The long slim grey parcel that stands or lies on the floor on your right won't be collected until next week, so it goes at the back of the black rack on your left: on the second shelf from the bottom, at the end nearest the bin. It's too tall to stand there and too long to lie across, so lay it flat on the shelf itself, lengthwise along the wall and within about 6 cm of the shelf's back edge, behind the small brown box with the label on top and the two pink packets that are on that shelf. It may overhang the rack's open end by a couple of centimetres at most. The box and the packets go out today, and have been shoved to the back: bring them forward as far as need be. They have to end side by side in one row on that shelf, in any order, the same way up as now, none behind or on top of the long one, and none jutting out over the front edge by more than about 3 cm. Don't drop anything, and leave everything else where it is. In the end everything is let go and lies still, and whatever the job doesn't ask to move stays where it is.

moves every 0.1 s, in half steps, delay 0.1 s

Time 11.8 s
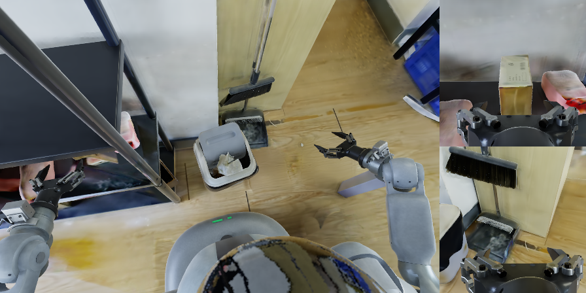C570 R603724343453562563581502559097e634683207 L384675299481550584598501521095e401628146

R484546477478482490500e560426538
R484556468474480489500e564412549
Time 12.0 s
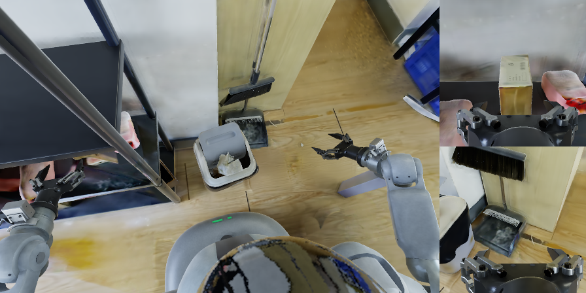C570 R601727342451567556578504563097e639677210 L384675299481550584598501521095e401628146

R491564460470478486500e563400563
R502570449467476483500e557390576
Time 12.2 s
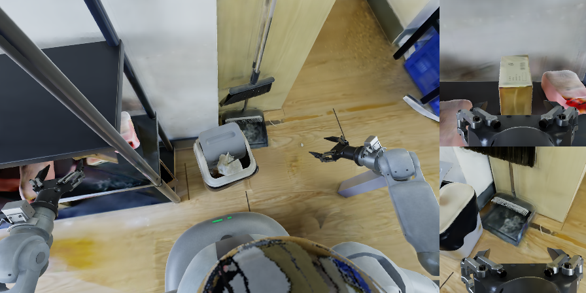C570 R600733338450573546573508568097e645668215 L384675299481550584598501521095e401628146

R513572443463478481500e548382589
R528574436462480476500e536376601
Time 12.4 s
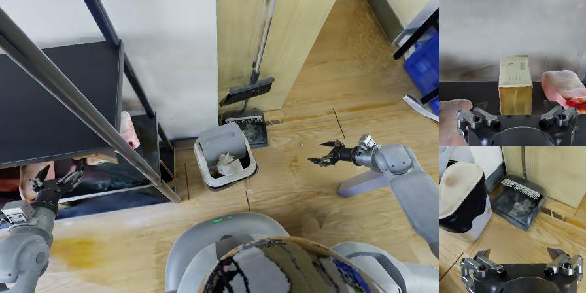C570 R599739333450580533568513572097e651657222 L384675299481550584598501521095e401628146

R544572431461480472500e521374612
R558564430459482470500e503376625
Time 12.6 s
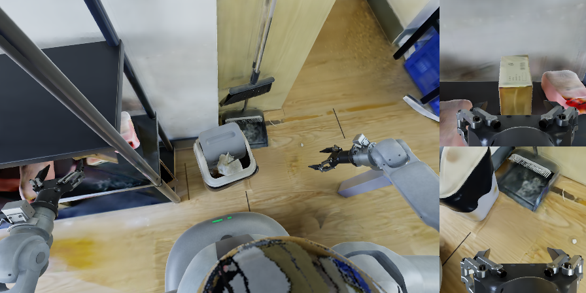C570 R602746326455587518564518574097e654645233 L384675299481550584598501521095e401628146

R576554433460484466500e485380633
R589544438462486462500e466388636
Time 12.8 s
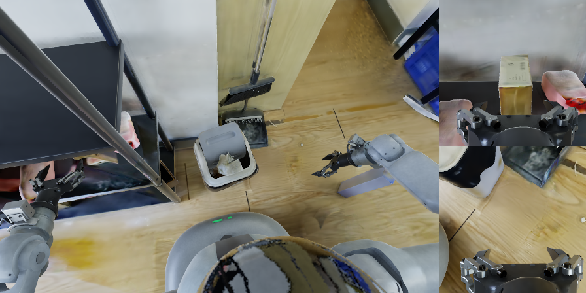C570 R607752319463593503562523575097e654633245 L384675299481550584598501521095e401628146

R599530450465486461500e445398638
R605516461469488458500e429410637
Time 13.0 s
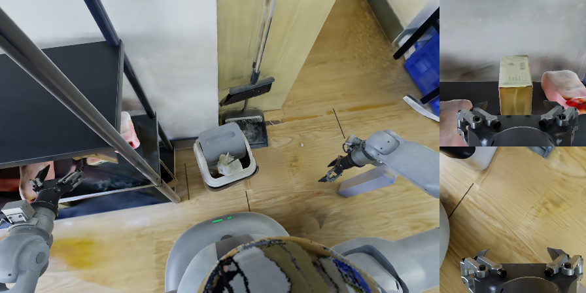C570 R616756313475596489562525574097e650622258 L384675299481550584598501521095e401628146

R608500480474488456500e414424632
R605488492476486457500e403438626
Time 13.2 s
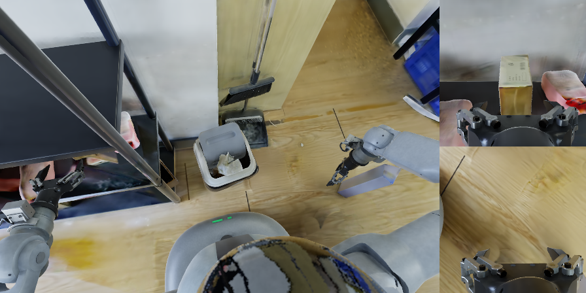C570 R625758309489597478563524574097e643614271 L384675299481550584598501521095e401628146

R598478511482486458500e394454616
R587472525487486461500e391466601
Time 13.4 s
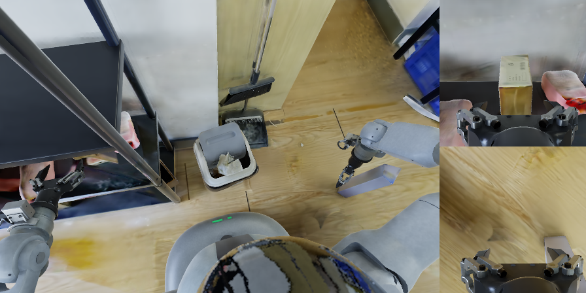C570 R635756309503595470563521575097e633609283 L384675299481550584598501521095e401628146

R574468537491486464500e389476589
R563466545494486466500e394486575
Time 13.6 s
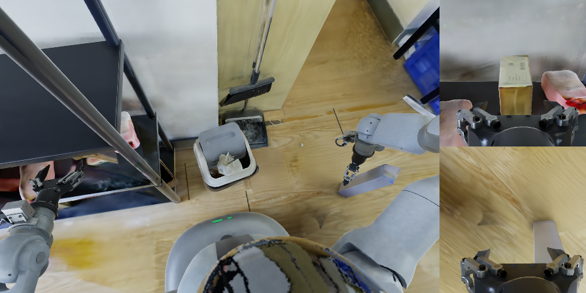C570 R642754311517593466563516576097e623605293 L384675299481550584598501521095e401628146

R547466550495486471500e403492561
R536468546499488475500e415498549
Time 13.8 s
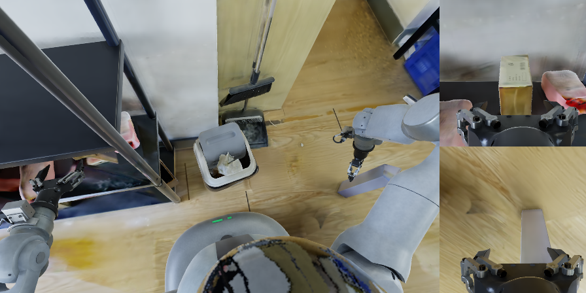C570 R648751315528590466561511579097e613604300 L384675299481550584598501521095e401628146

R525474541500490480500e430500535
R518480532499492485500e448502525
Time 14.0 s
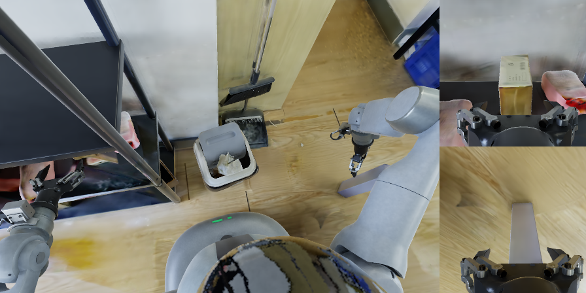C570 R651748319536587466559507581097e605604304 L384675299481550584598501521095e401628146

R510488520500496492500e469504514
R506494509e487500506
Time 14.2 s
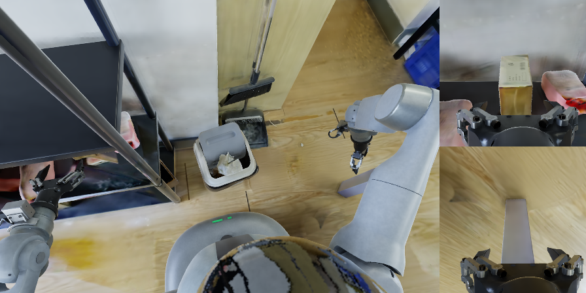C570 R652746322541585467557505582097e600604306 L384675299481550584598501521095e401628146

R504500503
hold
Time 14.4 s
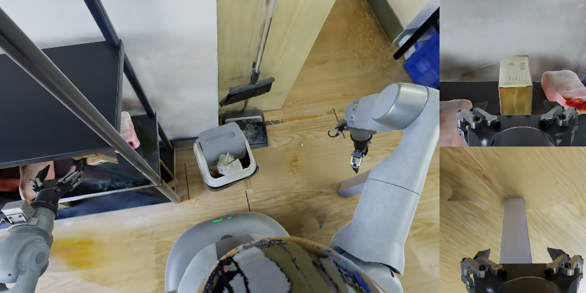C570 R652746323541585467557505582097e600605307 L384675299481550584598501521095e401628146

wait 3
L496512522500502498500
L494526544
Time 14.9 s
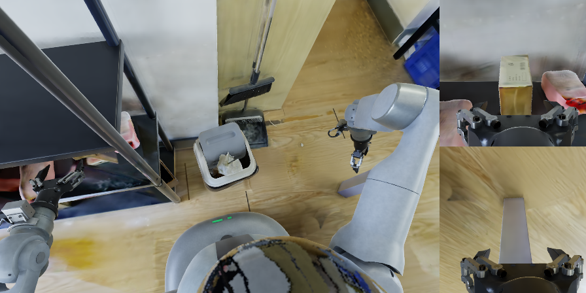C570 R652746323541585467557505582097e599605307 L384676300482550585598501521095e400628147

L484530552
L484526552500502500500
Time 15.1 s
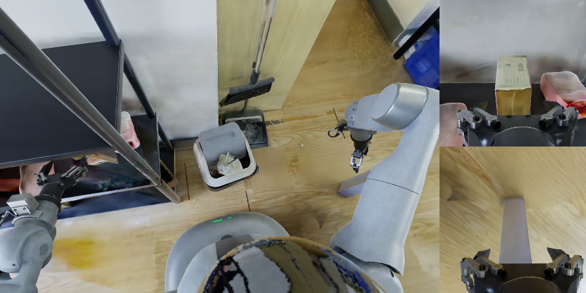C570 R652746323541585467557504582097e599605307 L384678305483550585598500520095e396628151

L482520554
L480518549
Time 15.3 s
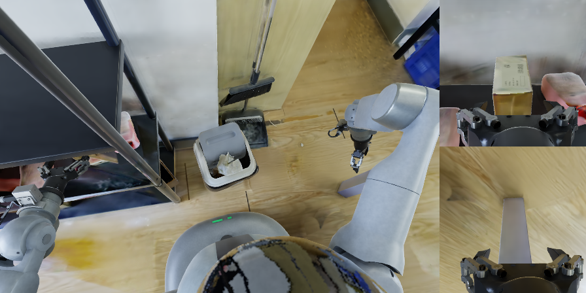C570 R652746323541585467557504582097e599605307 L383681311484550585598500519095e392629157

L486510530
L487508524
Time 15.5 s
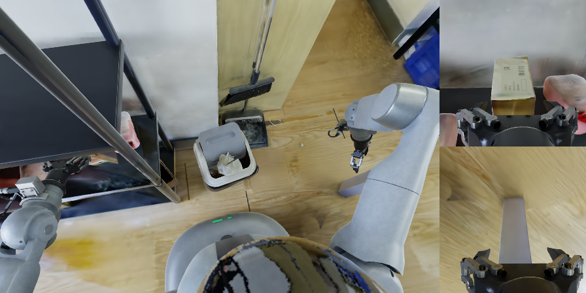C570 R652746323541585467557504582097e599605307 L382682315484550585598500518095e388629162

L487508526
L488508528
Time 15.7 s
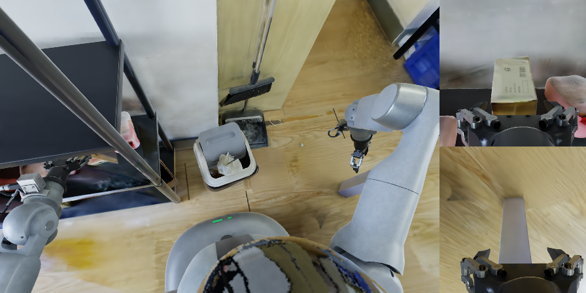C570 R652746323541585467557504582097e599605307 L381683318484550585598500519095e387629165

L488506520
L491502515
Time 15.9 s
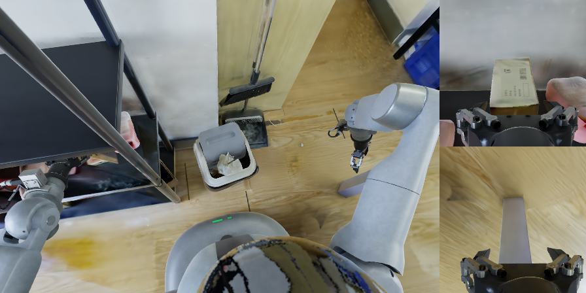C570 R652746323541585467557504582097e599605307 L381684320484550585598500519095e385629167

L493500507
L493498503
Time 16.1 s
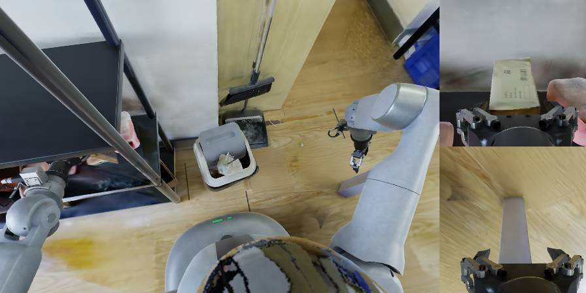C570 R652746323541585467557504582097e599605307 L380684321484550585598500519095e385629169

L494498501500498500460
L496498501500498500460
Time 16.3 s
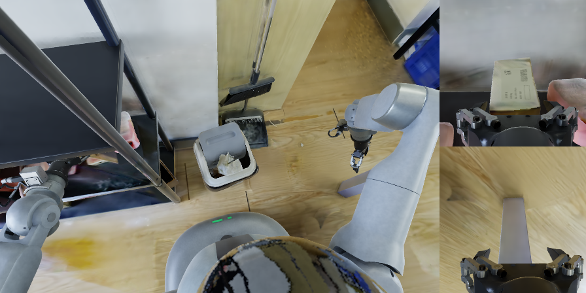C570 R652746323541585467557504582097e599605307 L380684321484550585598500519091e385629169

L496498499500500500460
L498500500500500500460
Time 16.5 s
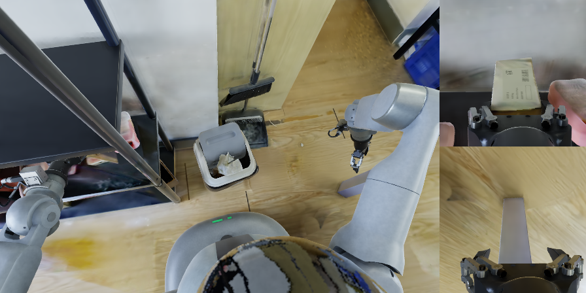C570 R652746323541585467557504582097e599605307 L380684322483550585598500519071e385629169

L498500500500500500460
L496500499500500500460
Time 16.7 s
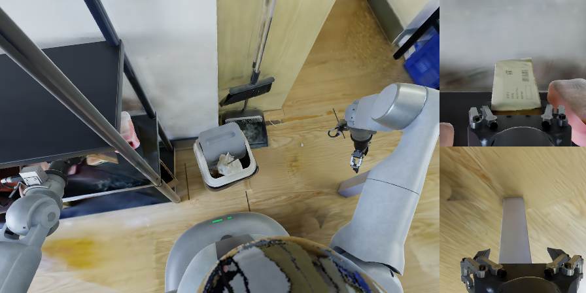C570 R652746323541585467557504582097e599605307 L380684322484550585598500519070e385629169

L496500499500500500460
L497488493
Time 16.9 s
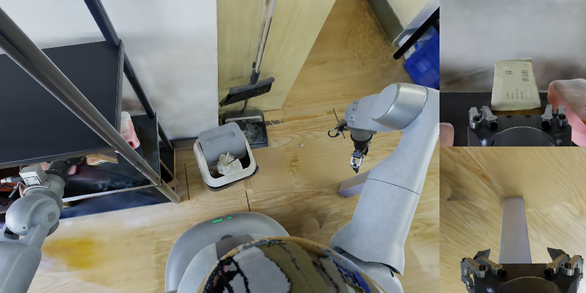C570 R652746323541585467557504582097e599605307 L380684322484550585598500519070e385629169

L500476488
L503478493
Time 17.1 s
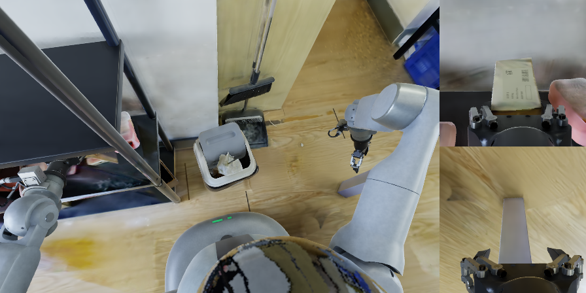C570 R652746323541585467557504582097e599605307 L379684320483551584598500519070e385629168

L506486501
L504494501
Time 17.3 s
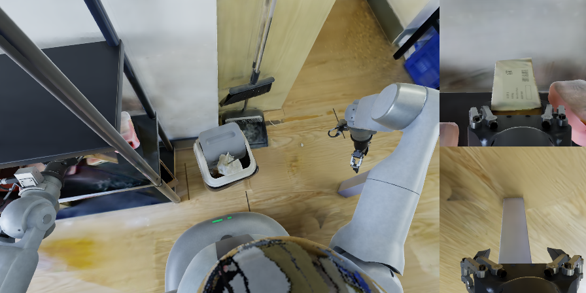C570 R652746323541585467557504582097e599605307 L379682320483551585598500519070e386629167

L504494501
L504494503
L504494503
L504496503
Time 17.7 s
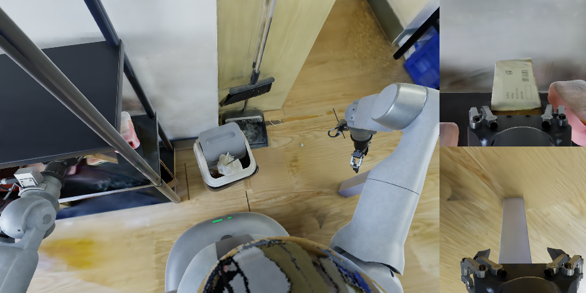C570 R652746323541585467557504582097e599605307 L379682320483551585598500519070e386629167

L502496500
L502498500
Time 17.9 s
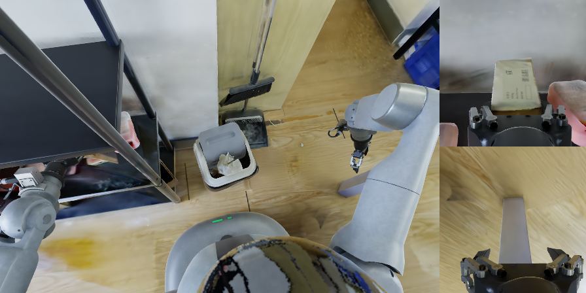C570 R652746323541585467557504582097e599605307 L380682320484550585598500519070e386629167

hold
hold
